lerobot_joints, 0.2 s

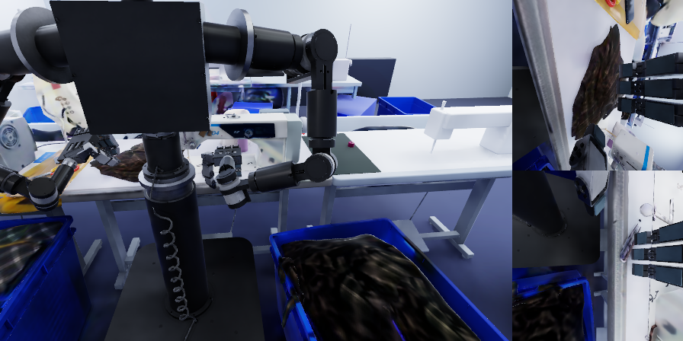R joints 67 -90 -131 -76 72 -68 -73, 151 -143 31, -16 6 -99, -75 64 16, 85, tips -110 -52 139, -139 -148 132, -113 -168 135, -88 -186 128. L joints -62 -49 -24 101 123 -98 48, 232 264 120, 31 -43 -85, 90 42 11, 48, tips -110 61 134, -113 118 134, -87 136 133, -65 157 126. Camera -812 -185 621, 87 -10 -49, -11 -99 0
{"right_j1.pos": 66.7, "right_j2.pos": -90.3, "right_j3.pos": -130.9, "right_j4.pos": -76.3, "right_j5.pos": 71.8, "right_j6.pos": -67.5, "right_j7.pos": -73.0, "right_grip.pos": 75, "right_thumb_x.pos": -110.0, "right_thumb_y.pos": -51.8, "right_thumb_z.pos": 139.3, "right_index_x.pos": -139.0, "right_index_y.pos": -147.5, "right_index_z.pos": 132.1, "right_middle_x.pos": -113.5, "right_middle_y.pos": -167.8, "right_middle_z.pos": 135.3, "right_ring_x.pos": -87.6, "right_ring_y.pos": -185.5, "right_ring_z.pos": 128.4, "left_j1.pos": -61.7, "left_j2.pos": -49.1, "left_j3.pos": -24.2, "left_j4.pos": 100.6, "left_j5.pos": 123.4, "left_j6.pos": -98.3, "left_j7.pos": 48.0, "left_grip.pos": 42, "left_thumb_x.pos": -110.0, "left_thumb_y.pos": 61.1, "left_thumb_z.pos": 134.2, "left_index_x.pos": -112.8, "left_index_y.pos": 118.0, "left_index_z.pos": 133.5, "left_middle_x.pos": -87.4, "left_middle_y.pos": 135.6, "left_middle_z.pos": 132.6, "left_ring_x.pos": -65.5, "left_ring_y.pos": 156.5, "left_ring_z.pos": 125.6}

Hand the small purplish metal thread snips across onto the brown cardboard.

{"right_j1.pos": 66.9, "right_j2.pos": -90.7, "right_j3.pos": -130.7, "right_j4.pos": -75.6, "right_j5.pos": 71.9, "right_j6.pos": -67.8, "right_j7.pos": -72.9, "right_grip.pos": 74, "right_thumb_x.pos": -109.9, "right_thumb_y.pos": -52.0, "right_thumb_z.pos": 139.2, "right_index_x.pos": -139.1, "right_index_y.pos": -147.5, "right_index_z.pos": 131.7, "right_middle_x.pos": -113.5, "right_middle_y.pos": -167.8, "right_middle_z.pos": 135.3, "right_ring_x.pos": -87.6, "right_ring_y.pos": -185.6, "right_ring_z.pos": 128.3, "left_j1.pos": -61.7, "left_j2.pos": -49.1, "left_j3.pos": -24.2, "left_j4.pos": 100.6, "left_j5.pos": 123.4, "left_j6.pos": -98.3, "left_j7.pos": 48.0, "left_grip.pos": 41, "left_thumb_x.pos": -109.8, "left_thumb_y.pos": 61.0, "left_thumb_z.pos": 134.3, "left_index_x.pos": -113.0, "left_index_y.pos": 118.3, "left_index_z.pos": 133.6, "left_middle_x.pos": -87.5, "left_middle_y.pos": 135.7, "left_middle_z.pos": 132.6, "left_ring_x.pos": -65.7, "left_ring_y.pos": 156.8, "left_ring_z.pos": 125.6}
